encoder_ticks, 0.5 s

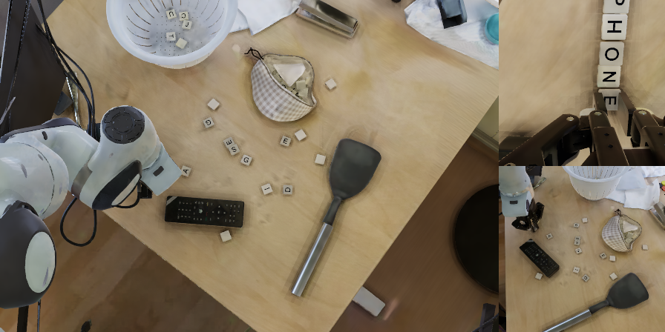R joints 19 30 -24 -136 36 160 54, 475 -89 15, 0 0 -100, 100 0 0, 17. Camera 123 -298 1421, 26 0 -97, 0 -100 0
2261,2386,1774,500,2462,3873,2661,17

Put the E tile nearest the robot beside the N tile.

2273,2383,1765,495,2461,3873,2674,0
